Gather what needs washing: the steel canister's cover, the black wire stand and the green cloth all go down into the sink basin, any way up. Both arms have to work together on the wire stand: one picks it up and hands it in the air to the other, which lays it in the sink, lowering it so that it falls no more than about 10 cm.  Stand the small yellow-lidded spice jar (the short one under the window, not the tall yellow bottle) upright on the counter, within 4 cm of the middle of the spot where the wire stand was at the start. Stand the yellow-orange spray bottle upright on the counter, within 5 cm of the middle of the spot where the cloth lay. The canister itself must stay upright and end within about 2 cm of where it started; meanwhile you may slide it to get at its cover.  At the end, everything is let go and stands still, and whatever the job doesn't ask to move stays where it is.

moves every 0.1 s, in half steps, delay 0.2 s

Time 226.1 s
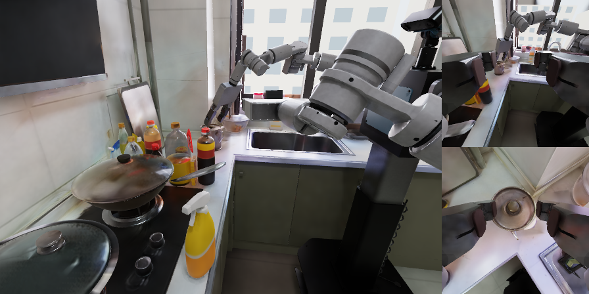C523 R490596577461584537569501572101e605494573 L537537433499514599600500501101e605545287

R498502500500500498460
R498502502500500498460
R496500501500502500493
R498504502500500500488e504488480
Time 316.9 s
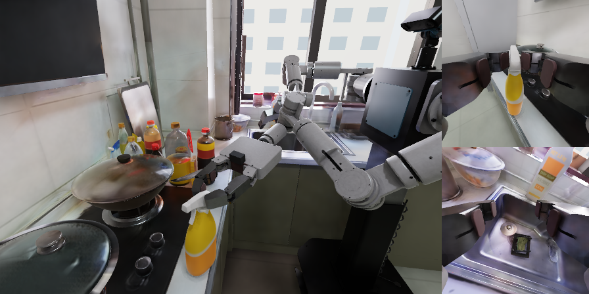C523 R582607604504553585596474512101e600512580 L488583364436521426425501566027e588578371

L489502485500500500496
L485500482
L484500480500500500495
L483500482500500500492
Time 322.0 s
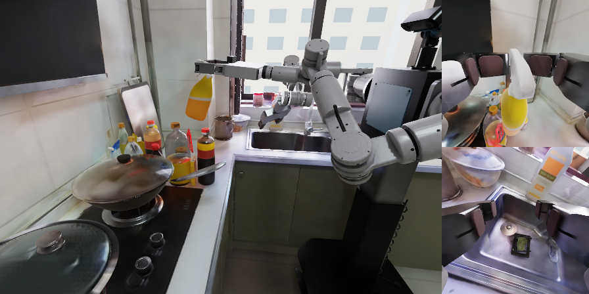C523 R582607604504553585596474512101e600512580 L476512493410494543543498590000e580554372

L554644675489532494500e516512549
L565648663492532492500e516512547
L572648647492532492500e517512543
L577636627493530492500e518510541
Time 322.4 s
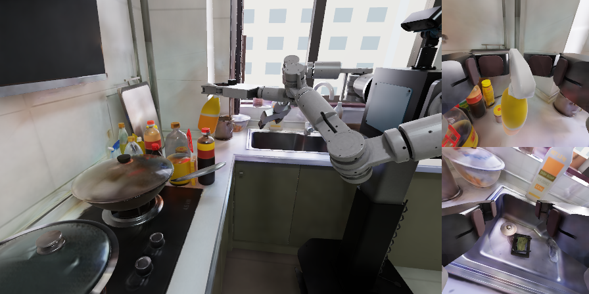C523 R582607604504553585596474512101e600512580 L486540530422502563563502578000e583556381

L574620604493526492500e517508536
L565598580495522493500e514508530
L548574553497516493500e511506523
L530542531497508495500e507502514
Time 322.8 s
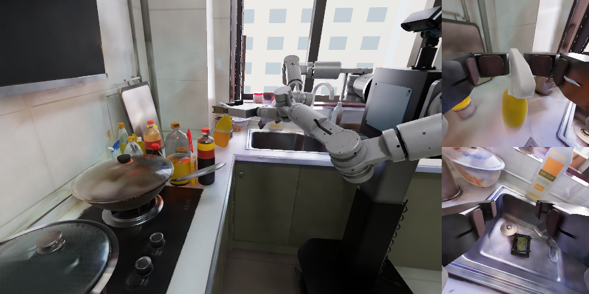C523 R582607604504553585596474512101e600512580 L501568555438509578578501562000e586559389

L510516510e503500507
hold
hold
hold
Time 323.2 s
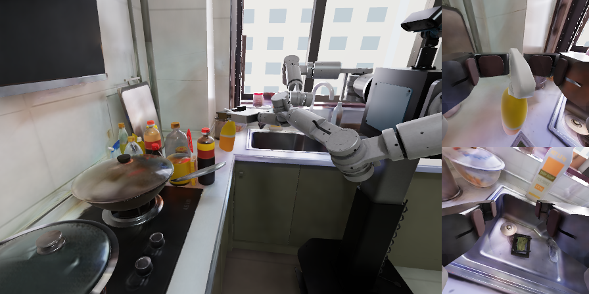C523 R582607604504553585596474512101e600512580 L507576561442512581581500558000e587559392

hold
L501510506502504498500
L503520513503506497500
L501524513503504497500
L501524515503504495500e510514510
L504526517503506495500
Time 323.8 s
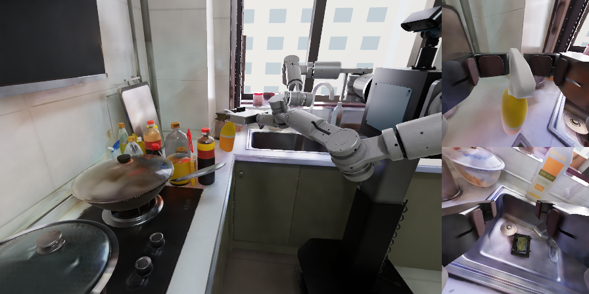C523 R582607604504553585596474512101e600512580 L507578562445511583583499556000e588559392

L502516511503504497500
L500514502
L500512500
L502508498500500500514
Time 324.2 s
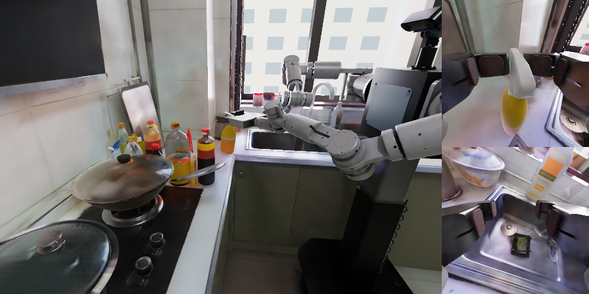C523 R582607604504553585596474512101e600512580 L507582565448511584585495553000e589561394

L503504497500500500508
L503502497500500500508
L503500497e495490495
L501500494500500500515e493490494
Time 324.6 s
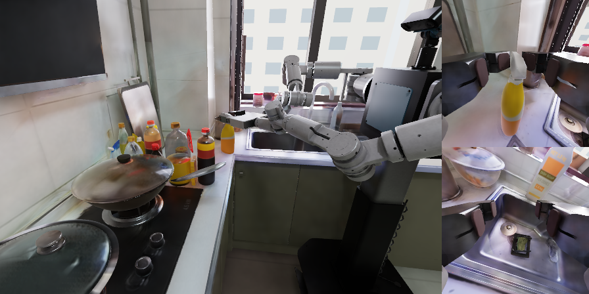C523 R582607604504553585596474512101e600512580 L509582566448511585585495552014e590562394

L501500496500500502508
L501502496500500500517
L503502497500500500518
L501500494500500500540
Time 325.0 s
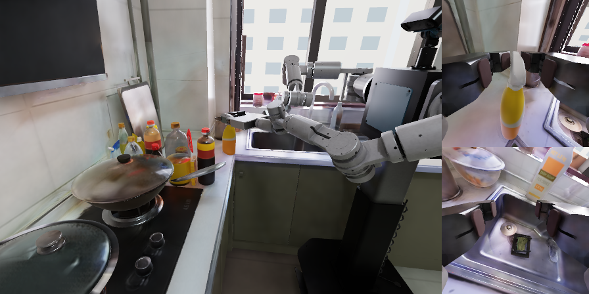C523 R582607604504553585596474512101e600512580 L509582565448511585585495553028e589562393

L503500495500500500540
L511476480502500502540
L522450466505500507530
L533440444504500509512
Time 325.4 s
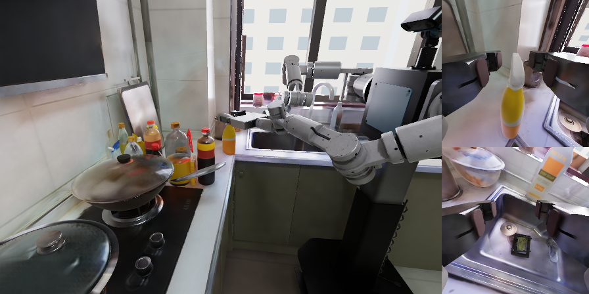C523 R582607604504553585596474512101e600512580 L510581563448510585585495553081e588563390

L542438429503500507500
L543436425503500507500
L545436426505500507500
L545436426505500507500
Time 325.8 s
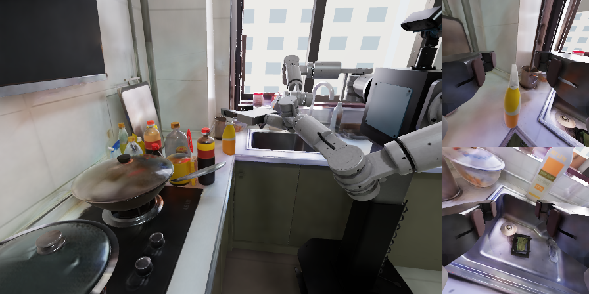C523 R582607604504553585596474512101e600512580 L517568551448505585585497553101e584566376

L545434426503500507500
L526464456
L505492487
hold
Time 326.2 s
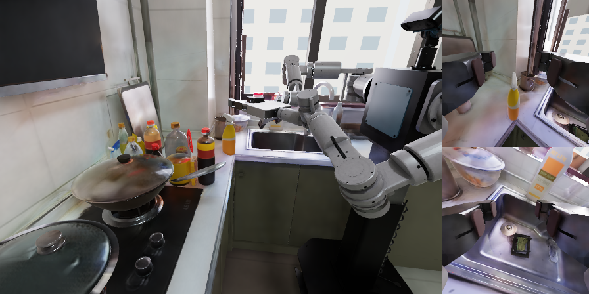C523 R582607604504553585596474512101e600512580 L526555537447500585585500553101e582566362

hold
hold
hold
hold
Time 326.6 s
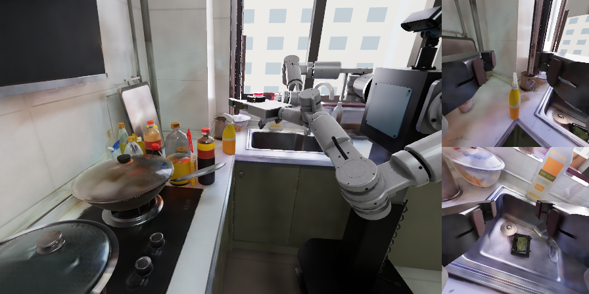C523 R582607604504553585596474512101e600512580 L526555536447500585585501553102e581566361

hold
hold
hold
hold
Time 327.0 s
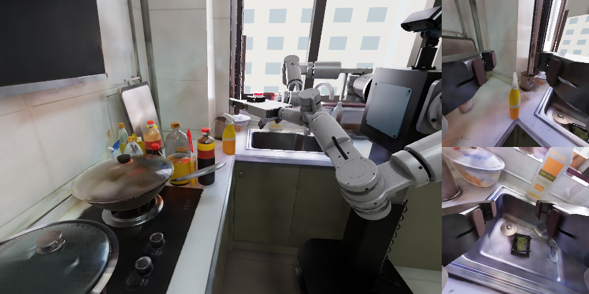C523 R582607604504553585596474512101e600512580 L526555536447500585585501553101e581566361

hold
hold
hold
hold
